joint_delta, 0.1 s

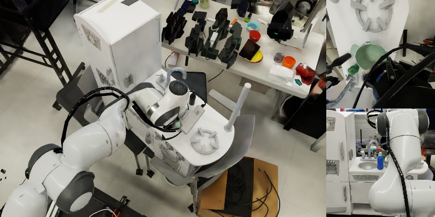R joints -7 42 -9 -74 11 116 -103, 735 -158 344, 6 7 -100, -99 9 -6, 4. Camera 220 -415 1434, 45 27 -85, 51 -86 0

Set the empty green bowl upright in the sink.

R501498500499497500500496
